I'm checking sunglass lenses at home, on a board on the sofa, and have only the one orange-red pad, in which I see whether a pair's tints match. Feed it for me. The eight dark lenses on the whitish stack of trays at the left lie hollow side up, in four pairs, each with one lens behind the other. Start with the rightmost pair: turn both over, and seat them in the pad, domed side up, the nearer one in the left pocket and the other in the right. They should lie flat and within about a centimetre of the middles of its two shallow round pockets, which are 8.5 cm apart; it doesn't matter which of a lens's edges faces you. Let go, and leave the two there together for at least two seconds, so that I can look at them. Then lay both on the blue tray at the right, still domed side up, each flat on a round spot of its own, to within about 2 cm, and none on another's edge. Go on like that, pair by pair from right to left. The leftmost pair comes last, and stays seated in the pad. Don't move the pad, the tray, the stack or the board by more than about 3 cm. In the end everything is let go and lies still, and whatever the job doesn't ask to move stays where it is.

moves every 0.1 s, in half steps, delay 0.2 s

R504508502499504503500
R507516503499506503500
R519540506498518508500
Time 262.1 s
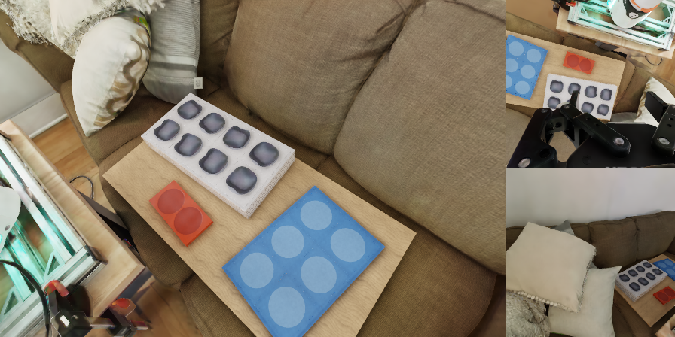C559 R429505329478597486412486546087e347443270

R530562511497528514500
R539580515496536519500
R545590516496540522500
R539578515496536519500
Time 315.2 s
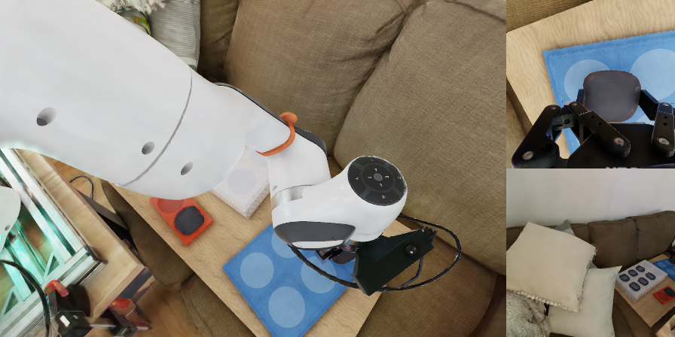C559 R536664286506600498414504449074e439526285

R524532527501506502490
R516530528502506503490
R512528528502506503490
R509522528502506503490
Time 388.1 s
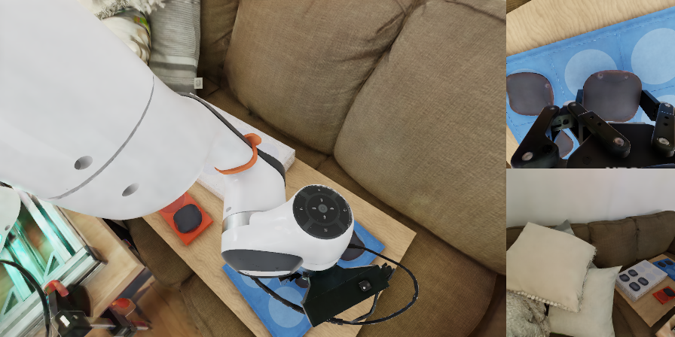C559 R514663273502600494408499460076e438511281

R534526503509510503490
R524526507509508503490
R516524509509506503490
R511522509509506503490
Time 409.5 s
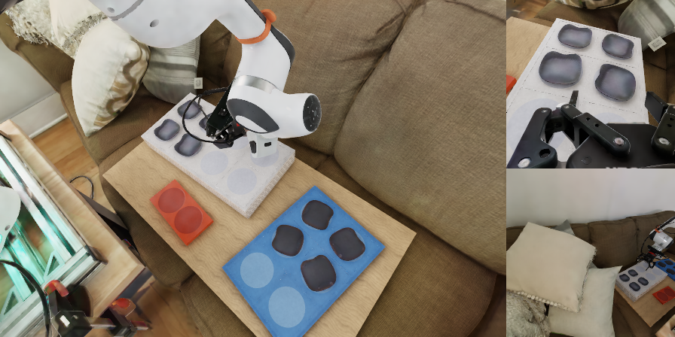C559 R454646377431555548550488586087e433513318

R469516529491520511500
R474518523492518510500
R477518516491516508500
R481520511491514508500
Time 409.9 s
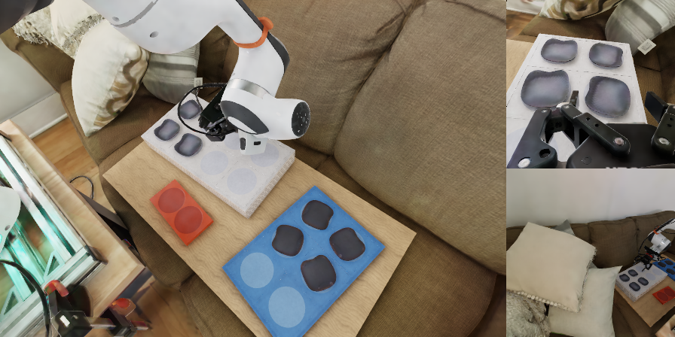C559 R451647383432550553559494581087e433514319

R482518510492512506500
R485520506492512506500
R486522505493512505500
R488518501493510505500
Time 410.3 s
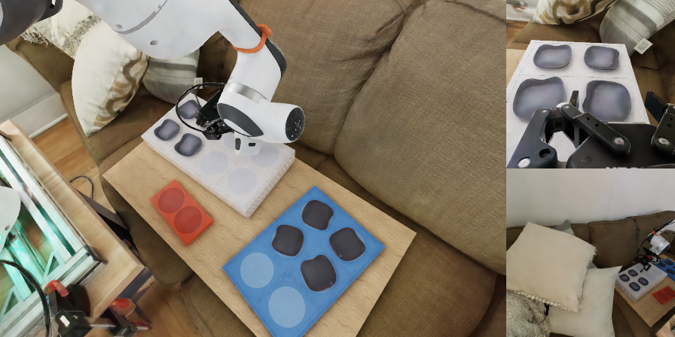C559 R449649385433549557563497577087e433516319

R490516500495508503500
R493514497494506502500
R495510496494504502500
R496508498494504502500
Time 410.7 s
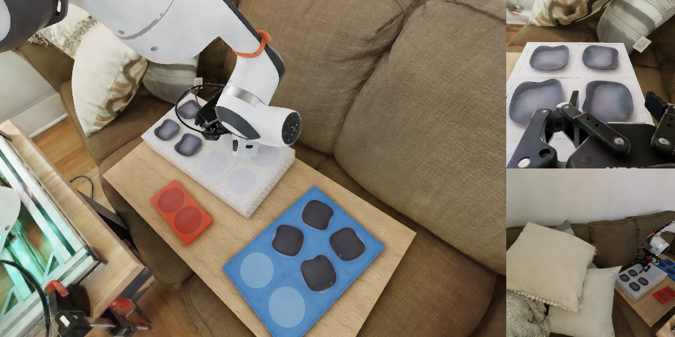C559 R448651386434548558565498576087e433517319

R496508498496504501500
R496508498
R495508496
R494504495
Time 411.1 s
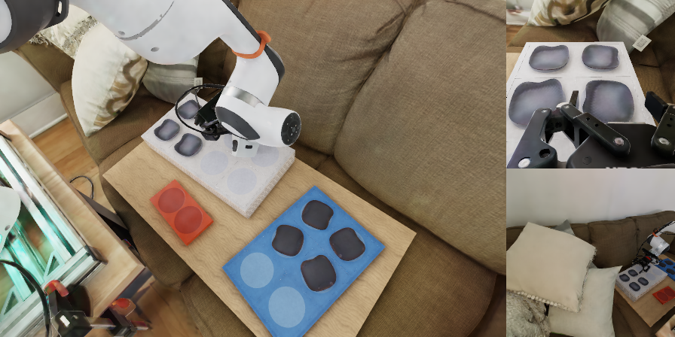C559 R449651386434549558566499575087e433517319

R494502495
R497500495
R498498497
R499496498
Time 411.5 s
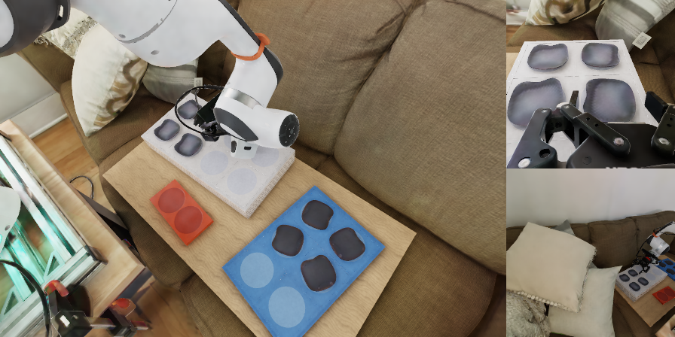C559 R448652386435549558567500574087e434518319

R499496498
hold
R499496498
R499498498
R496510501
R492522503
R493534505
R495546503
R497542502
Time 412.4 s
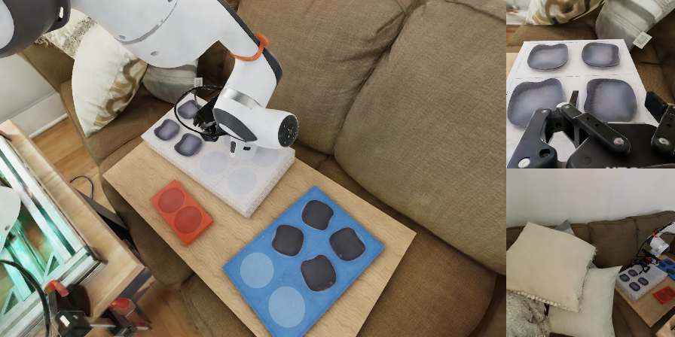C559 R448653386435549558567500574087e434518319

R502534503
R506524505
R510518508
R510516508
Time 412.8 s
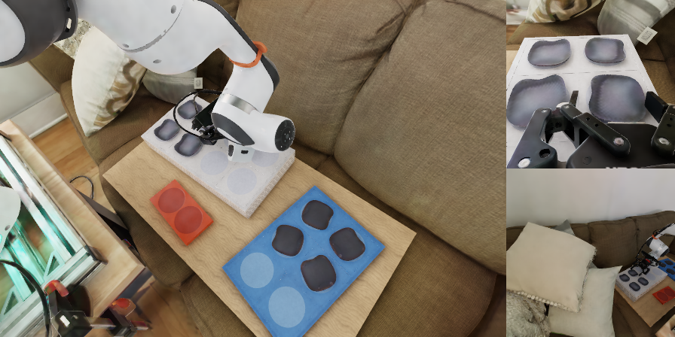C559 R446656385435549558567501574087e434520319

R509514506
R503512505
R499506503
R498504501
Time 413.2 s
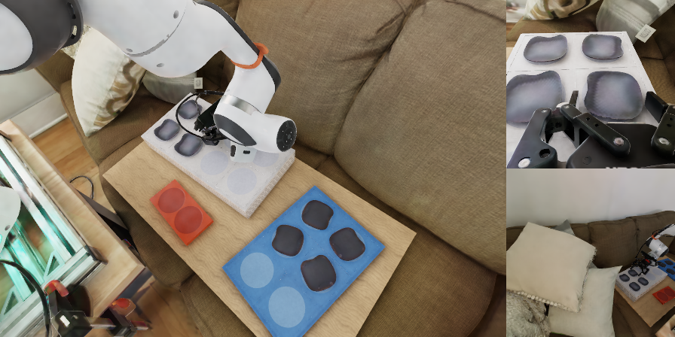C559 R447658386435549558567500575088e434522319

R498504501
R498502501500500500479
R498502501500500500479
R500502500500500500475
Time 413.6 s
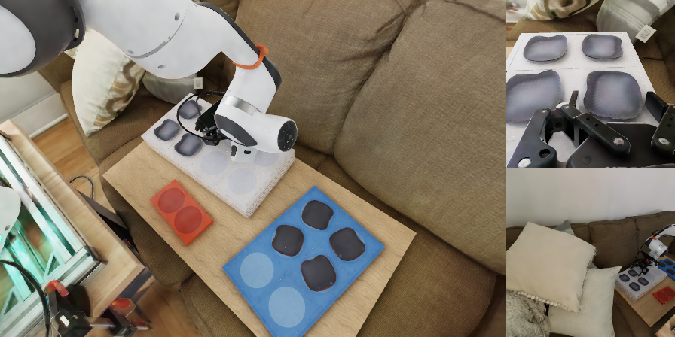C559 R447657386435549558566500575080e434522319

R499500498500500500484
R499490498500500500460
R499482498500500500460
R498466494502498496460
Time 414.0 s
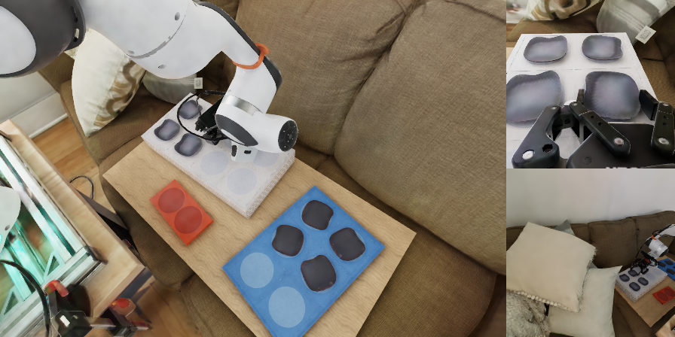C559 R447657386434549558566500575074e434522319

R497450492505496494490
R496432483513490487490
R489418474521484481490
R482412464527478476490
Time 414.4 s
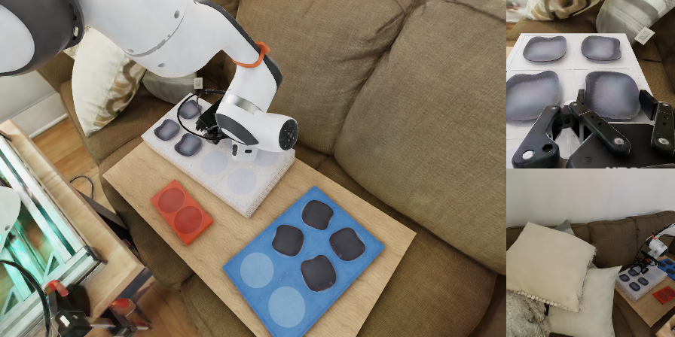C559 R448655387435549558565497576074e434520318

R478412454530476472490
R475418449533474470490
R472424444535474469490
R468434442535474469490
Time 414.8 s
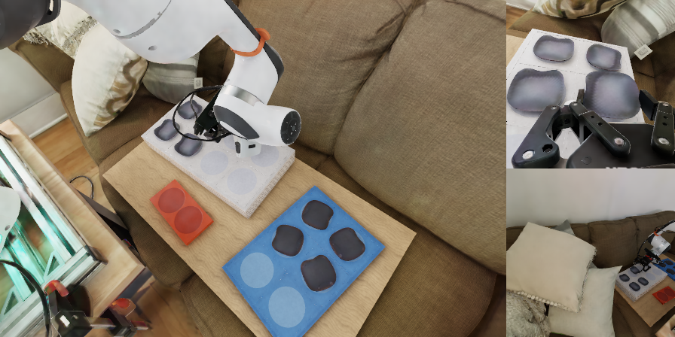C559 R448646382434549557552474582074e434512315

R467444440535474469490
R465452439535474466490
R466456436535474466490
R466456436535472466490
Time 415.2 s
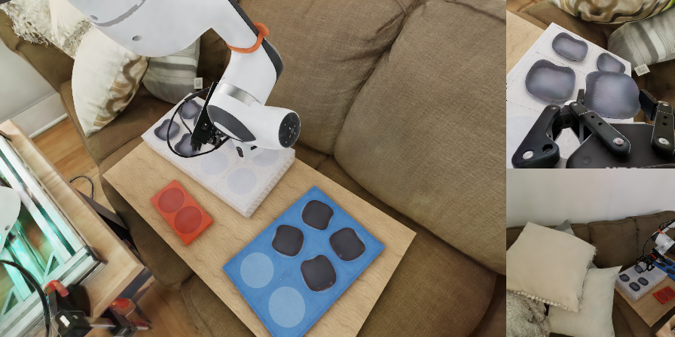C559 R447642376434549557537455581074e435506311

R465456434535472466490e489432466
R466456436535472466490e489432466
R467458438535472466490
R468458435534472465490
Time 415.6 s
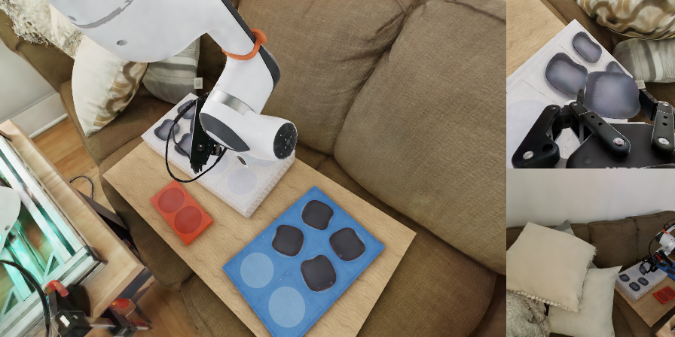C559 R444639368434549557515434573074e435502306

R469458434534472465490
R468458435534474465490
R466458436535474466490
R465462434535474466490
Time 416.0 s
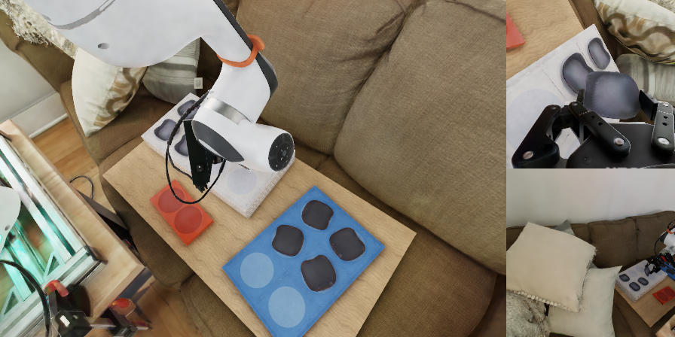C559 R442638360434550556493421561074e435498301

R464464433535472466490
R465468432534472465490
R465472432534472465490
R464472433534472465490
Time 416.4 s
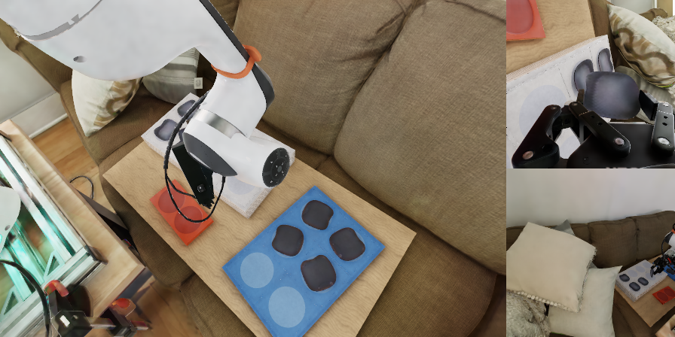C559 R440637351434550556472414543074e435495295

R464474433535472466490
R464474433535472466490
R464474433537472465490
R464474433537472465490
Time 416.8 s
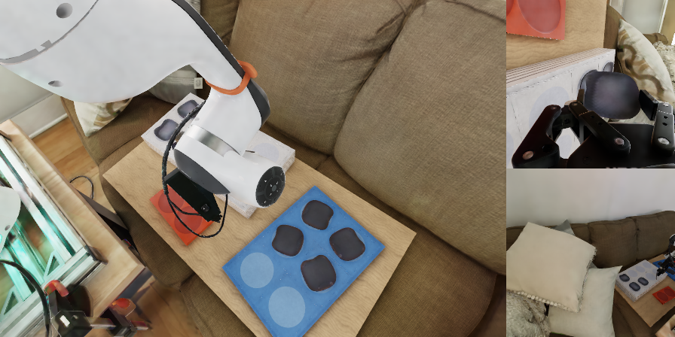C559 R438637343434551556456414525074e435494290

R465472434534472465490
R466474436534472465490
R464474437536472464490
R465478442537472465490
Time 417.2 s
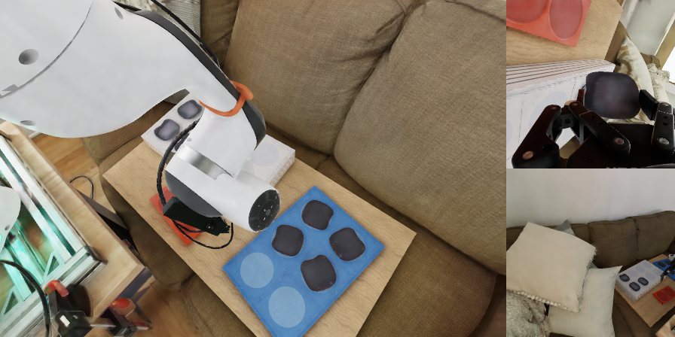C559 R435638332435551556438421500074e434493282

R466482446537472465490
R469488451537472465490
R470496455536470464490
R470502460537470465490
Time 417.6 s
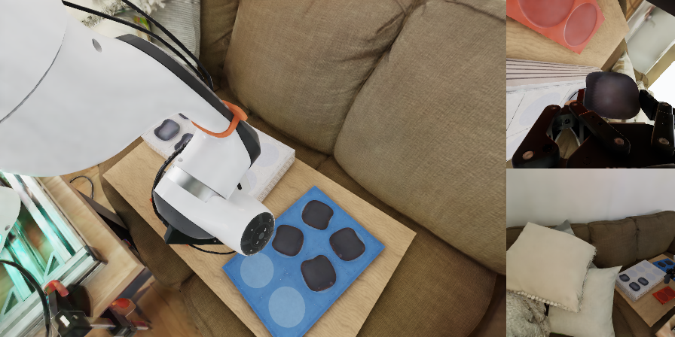C559 R433639324435552556429433480074e433493277

R470506463537470465490
R470512467538472467490
R472518470538472467490
R475524478538472467490
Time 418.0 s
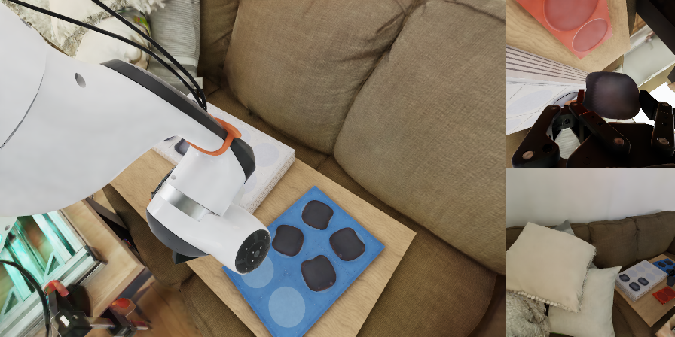C559 R431642317436554555423453456074e433495271

R480532485540472466490
R485534493536474468490
R490534500532476473490
R492528503527480476490
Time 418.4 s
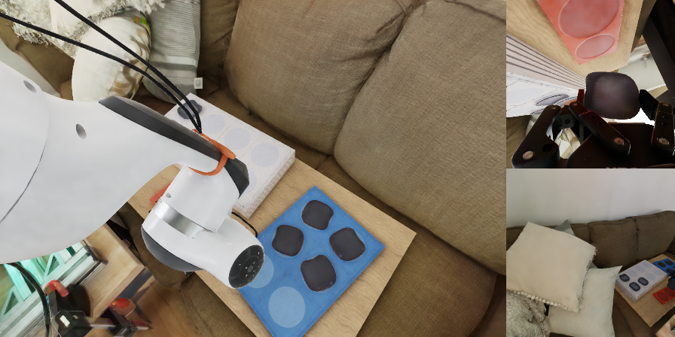C559 R430647314436554555425472441074e433499267

R495518503520486484490e489528445
R495512503519488485490e483526436
R497508502517492486490
R496508501517494489490
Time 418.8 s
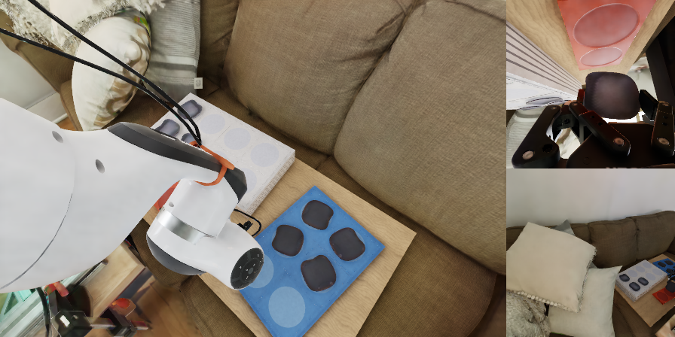C559 R429653315436555554429486431074e433505261

R493506500517494489490e480524443
R492506503515492490490e479526444
R495504506515492490490
R493502505512496492490
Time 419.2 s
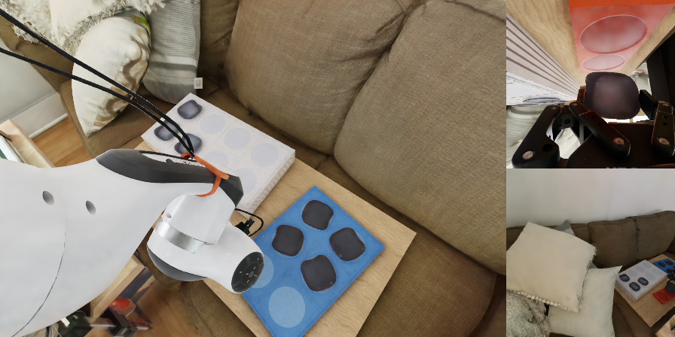C559 R430655314437555555432494427074e431509255

R493498505508498494490e478518454
R492494506505498497490e482510464
R492490506
R492488506
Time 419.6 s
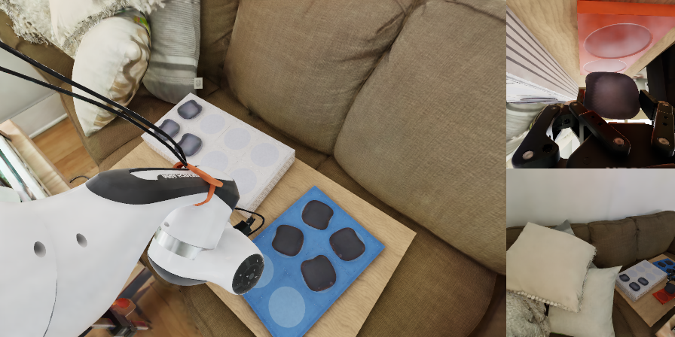C559 R430657314437555555433498426074e429512250

R491488504
R491488504
R489490502
R488490501
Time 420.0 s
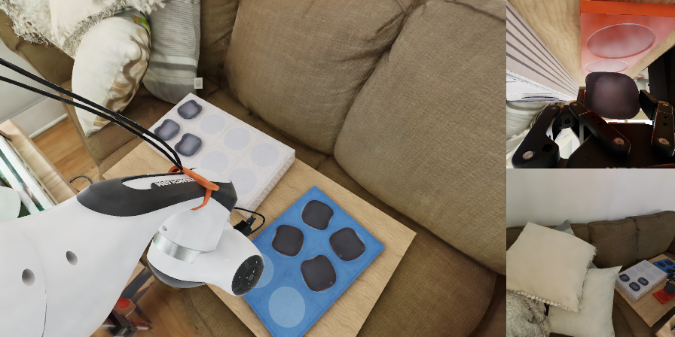C559 R430656315438554556432499426074e428513248

R492492498
R495494496
R499496496
R499496496
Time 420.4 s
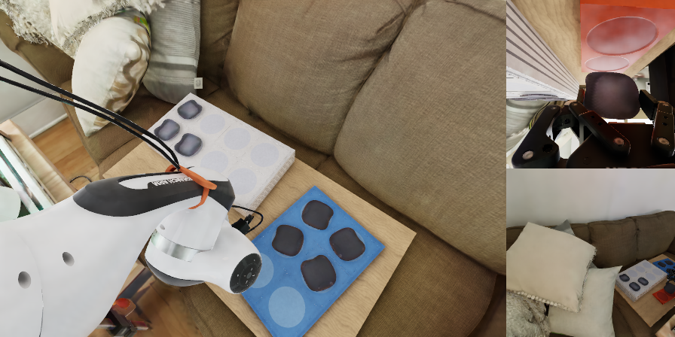C559 R429656315438554557432499426074e428513248

R501496497
R501496497
R501496497
hold
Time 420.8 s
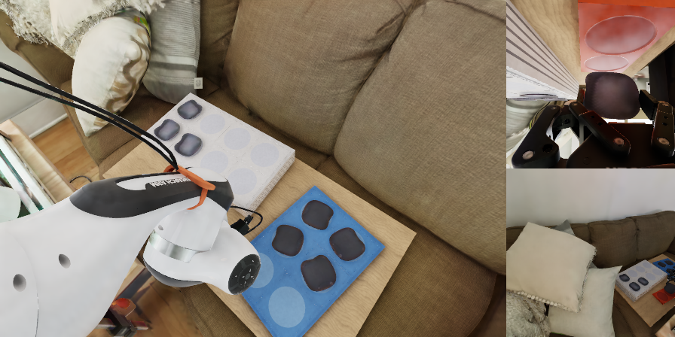C559 R429655315438554556432499426074e427512247

hold
hold
hold
hold
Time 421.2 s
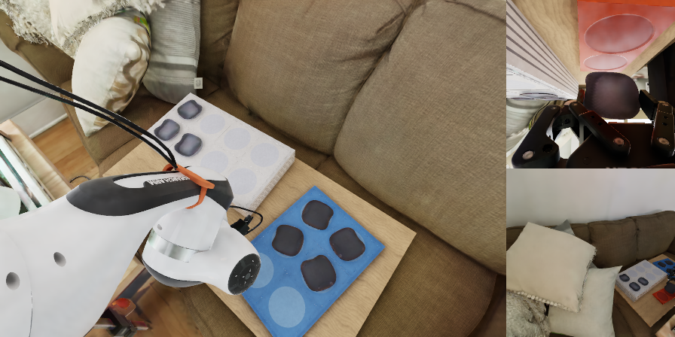C559 R429655315438555556433499426074e427512247

R501508502
R501514502
R501524502e494532485
R501534502e494546480
R502544503
R506548508506504501490
R509552506504504499490
R512554504e489570476
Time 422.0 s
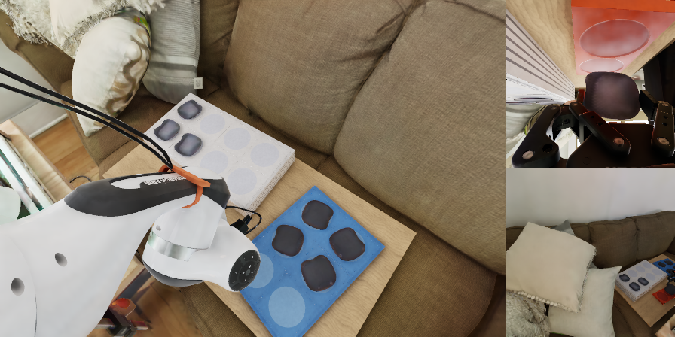C559 R428658314437555554434498425074e427515246

R517552496501504497490e487562475
R520548494499504496490
R525544490498506494490
R529548485495504489490
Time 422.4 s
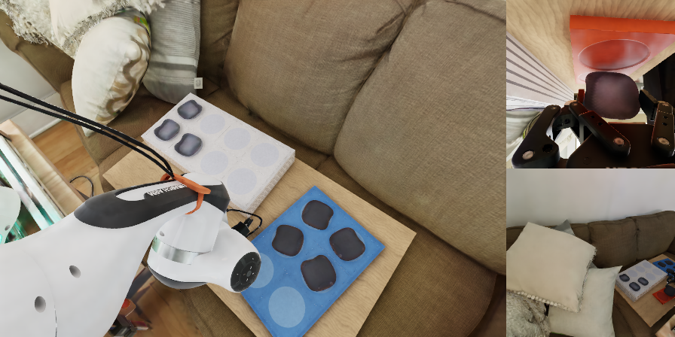C559 R428662313437556553434498425074e427518245

R534556482490504485490
R536562478488504482490e492534488
R534560479489504483490e491534487
R529558482489506483490
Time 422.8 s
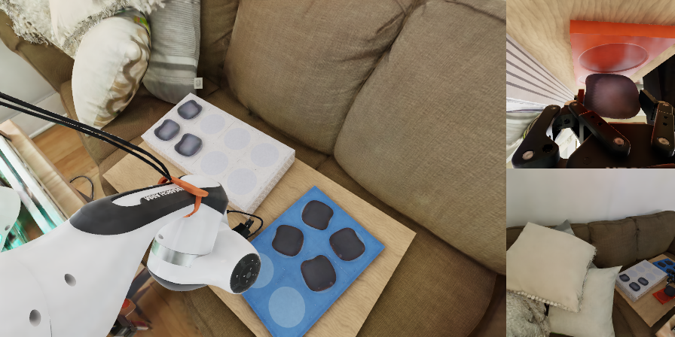C559 R430664311439560551435497424074e426519244

R524554489491506484490
R520552491491506484490
R517548493493506486490
R515546494494504487490
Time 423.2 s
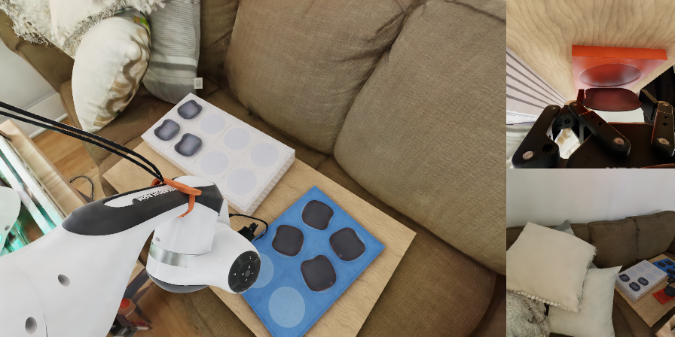C559 R432667309442566548434498425074e425519243

R514544495491504487490
R512540497493504490490
R511536498494502492490
R509532499495502493490
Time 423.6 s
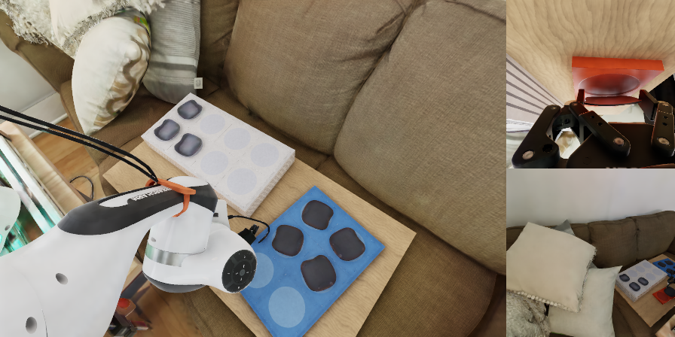C559 R433670308446570547433499426074e425519243

R507530500497502495490
R507530500
R507528500
R507528500
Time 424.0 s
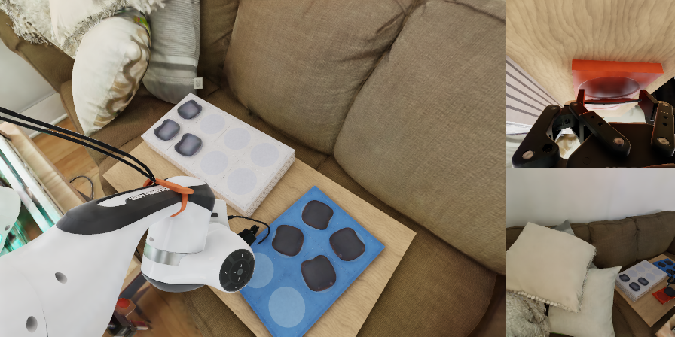C559 R434670308447570547433499426074e425519243

R507528500
R503514498497502495514
R501500497497502495514
R499492498498500497514
R495480496497500499509
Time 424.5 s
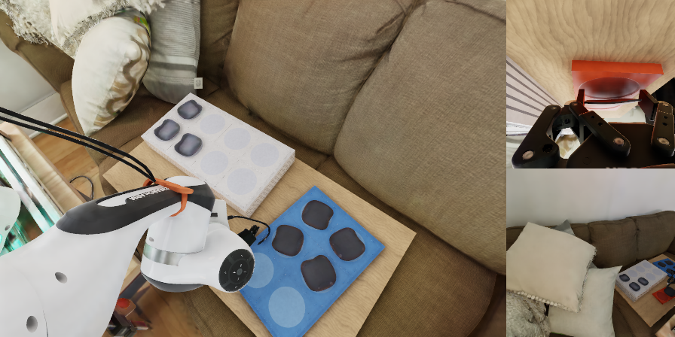C559 R434671309448571547432500427083e425519243

R493470493
R493462493496502505500
R494442495492508510500
R493424497489514515500
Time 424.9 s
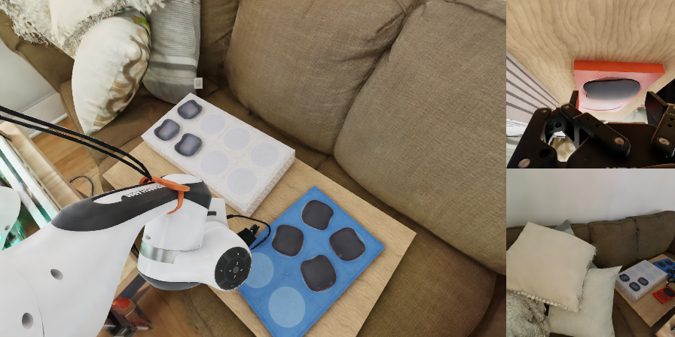C559 R434669308449572547432499427087e425517243

R492406498484522523500
R490392500482528527500
R487390499478532532500
R486394500477532533500
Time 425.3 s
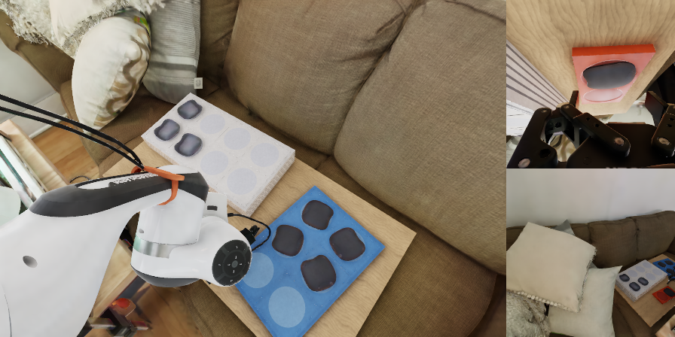C559 R435659309448572546424486436087e425508244

R485406506476534536500
R483418511474534537500
R485432520473534535500
R486440526473532535500
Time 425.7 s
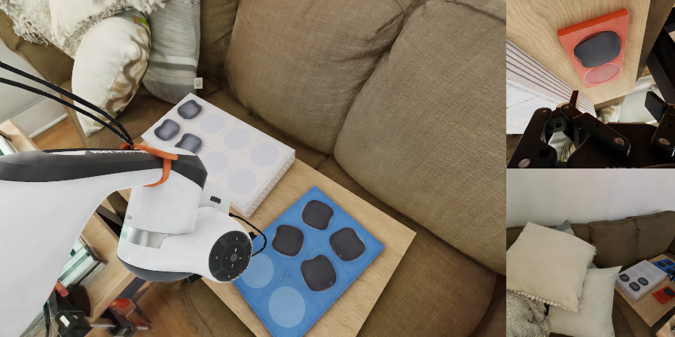C559 R435649309446571546418469451087e424499247

R487446531473532535500
R488448532472532536500
R488450532472534536500
R488454532472534536500
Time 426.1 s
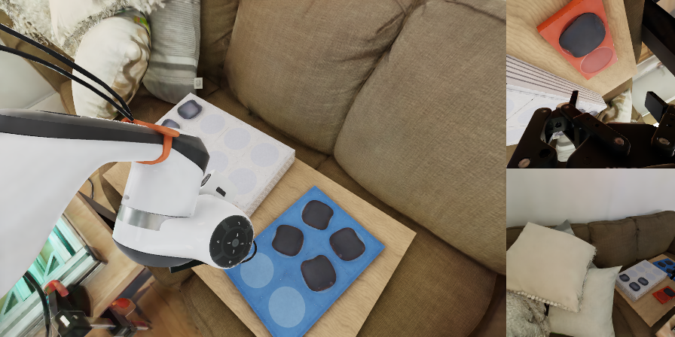C559 R434643314443569546418451471087e425493252

R489460534470534535500
R488466535469532536500
R489472537469532536500
R488476540469530536500
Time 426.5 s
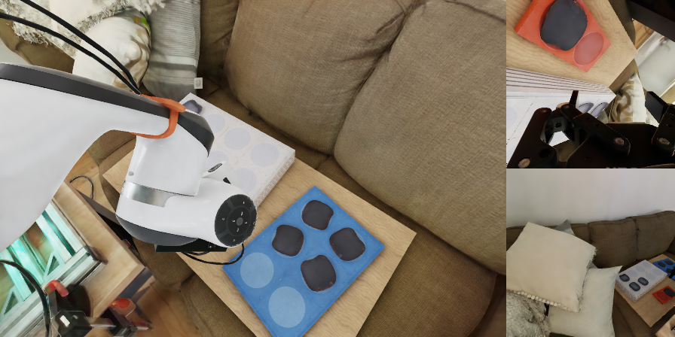C559 R433639320441566546424436494087e426490258

R491478543469532536500
R494478545469532536500
R499478544469532536500
R502478542469532536500
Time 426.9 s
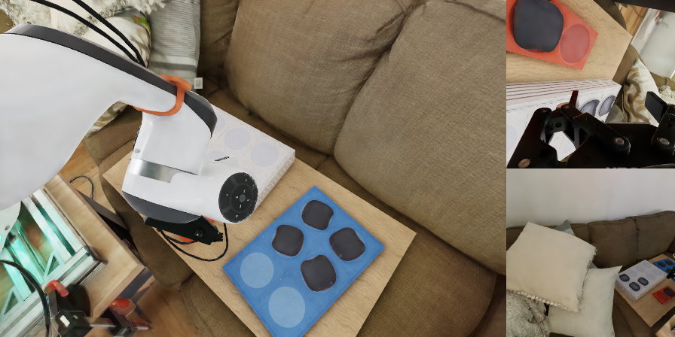C559 R431637328438564545437425521087e429489265

R503480544469532536500
R503480544470532535500
R503482544469532533500
R503484544468532534500e509498559
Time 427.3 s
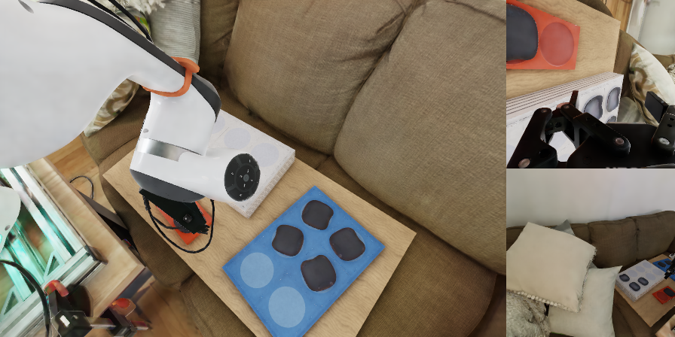C559 R430636335435562544452422540087e430489271

R503488544468532534500
R504492545466532535500
R506494544466530535500
R506498544466530535500
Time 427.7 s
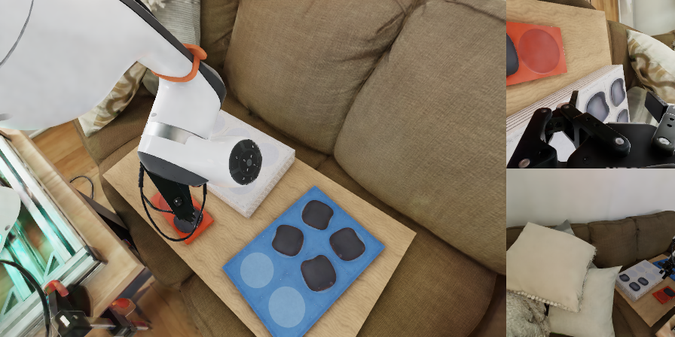C559 R430636342433561544474426562087e432489280

R507502546468530534500
R506506547469532536500
R503508551469532536500
R503512551467532537500
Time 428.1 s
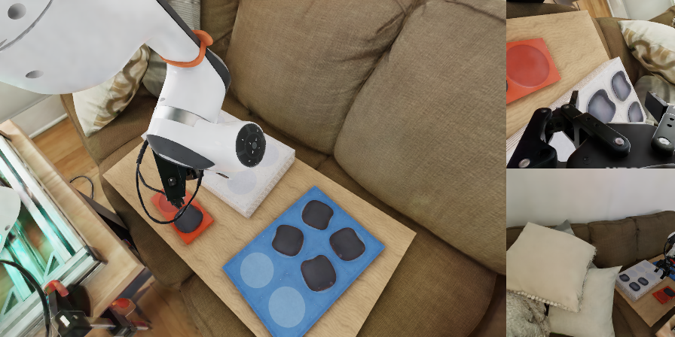C559 R430636348432560542491436576087e433490286

R503514551467532537500
R505514553469532536500
R503516551469532536500
R503516551469532536500
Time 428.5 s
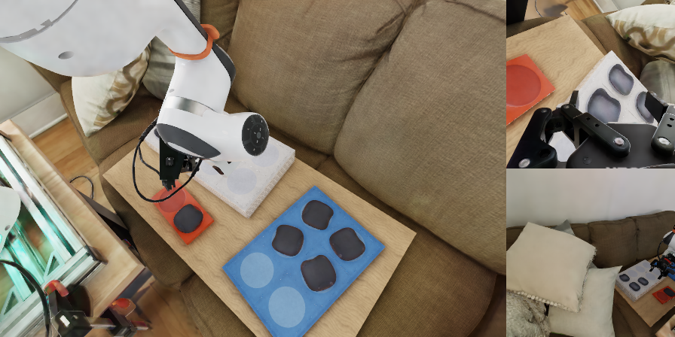C559 R429638354430558542511451586087e434492292

R503522547467532537500
R504528545467532537500
R505536540469530536500
R507538534472528534500
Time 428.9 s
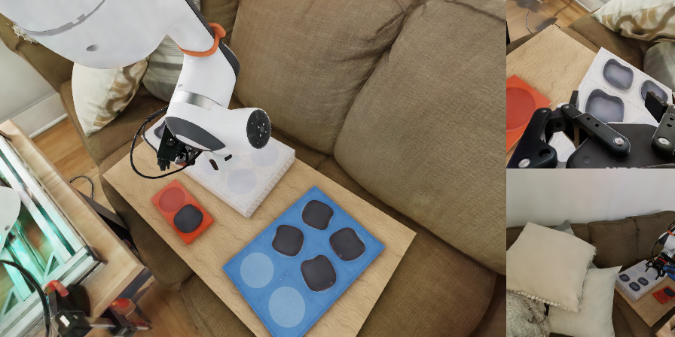C559 R429641361428555542532473591087e435497299

R506534527479522529500
R506530523483518524500e507552532
R507526517487516521500e505546528
R507522517489514520500
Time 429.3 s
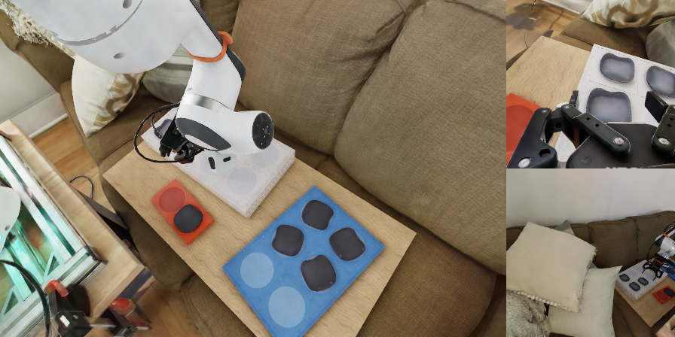C559 R429647364427554542543489589087e436502303

R507518517491512518500
R506516515492510517500
R505516514494510516500
R505514514497508514500
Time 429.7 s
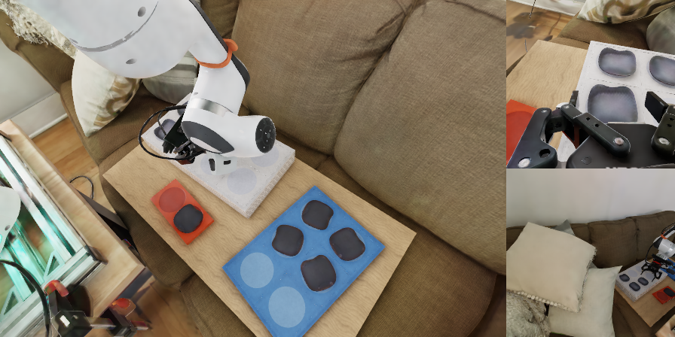C559 R429650364426553542547497588087e436506305

R503510512499508513500
R503504512502506511500
R505500511502506511500
R504498509504504509500
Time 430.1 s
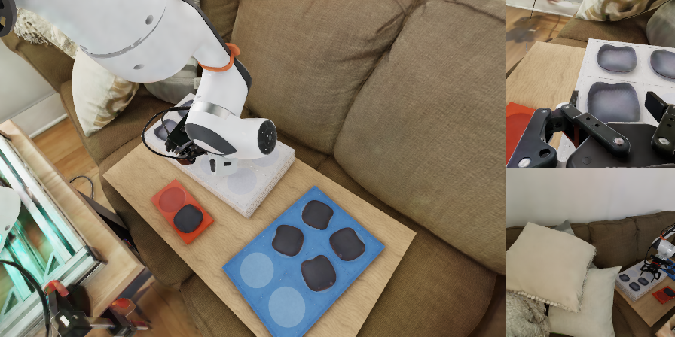C559 R429652365426552542549500587087e436508306

R504498509503504508500
R503500508502504506500
R500502507
R498502504
